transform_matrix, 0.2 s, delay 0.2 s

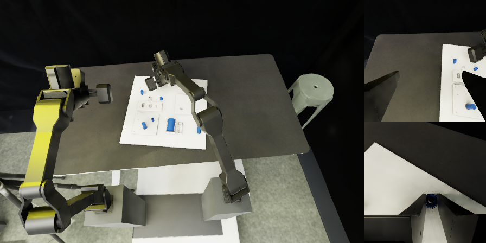R 565 2 37, 54 23 -81, 40 -91 1, 12. L 352 246 265, 75 -1 -66, -2 -100 -1, 86. Camera -115 -49 865, 47 -3 -88, -8 -100 0
right matrix: 0.738 0.404 0.540 0.565 0.331 -0.915 0.231 0.002 0.588 0.008 -0.809 0.037; gripper: 0.012
left matrix: 0.660 -0.021 0.751 0.352 -0.019 -1.000 -0.012 0.246 0.751 -0.006 -0.660 0.265; gripper: 0.086

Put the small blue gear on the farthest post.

right matrix: 0.739 0.403 0.540 0.564 0.330 -0.915 0.231 0.002 0.587 0.007 -0.809 0.031; gripper: 0.000
left matrix: 0.660 -0.022 0.751 0.352 -0.019 -1.000 -0.013 0.246 0.751 -0.006 -0.660 0.265
